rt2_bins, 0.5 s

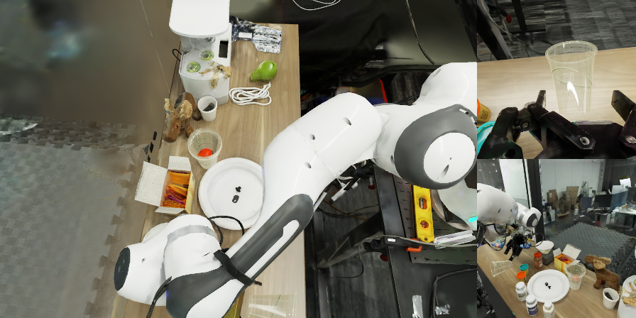R 534 301 84, -69 10 -71, 13 99 1, 81. Camera 571 318 854, 3 -45 -89, -100 -7 0

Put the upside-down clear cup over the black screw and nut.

0 114 131 109 128 127 131 1
